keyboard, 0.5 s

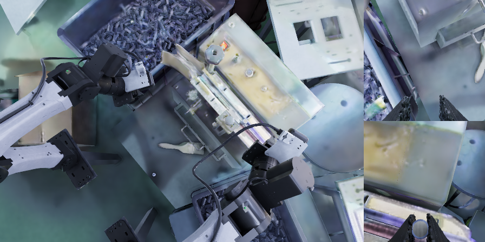R 233 617 45, 44 66 61, 82 -1 -57, 13. L -133 729 212, 47 87 12, 26 0 -97, 28. Camera 953, 0 99 16, 100 0 0

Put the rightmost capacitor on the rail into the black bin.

R> f1 x1
